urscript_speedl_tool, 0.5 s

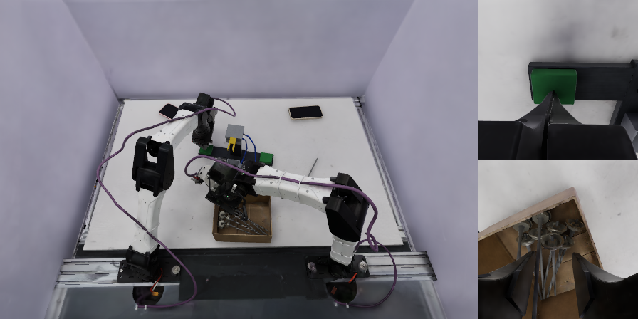R -36 830 349, -34 92 18, 45 -1 89, 45. L -142 884 623, 5 95 30, 99 0 -17, 0. Camera 926, 0 85 53, 100 0 0

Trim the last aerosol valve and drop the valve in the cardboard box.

speedl(in_tool([0.042, 0.000, -0.102, 0.00, -0.01, 0.00]), a=5) # right
rq_move(134) # right
speedl(in_tool([0.000, 0.000, 0.000, 0.00, 0.00, 0.00]), a=5) # left
rq_move(255) # left
